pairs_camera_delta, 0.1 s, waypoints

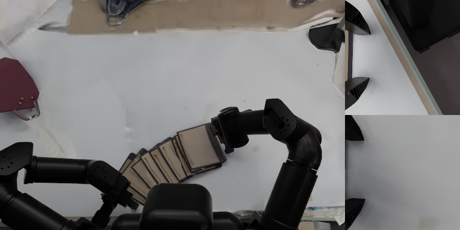R 218 117 1287, 10 42 90, 35 83 -42, 94. L -187 346 1170, 2 44 90, -87 -44 24, 76. Camera 1198, -2 -44 -90

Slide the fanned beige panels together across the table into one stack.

R: position x=-11 y=+3 z=+0 rotation rx=-0.2 ry=-0.4 rz=+0.2 | L: position x=+0 y=+0 z=+1 rotation rx=+0.1 ry=-0.3 rz=-0.1 grip=-1
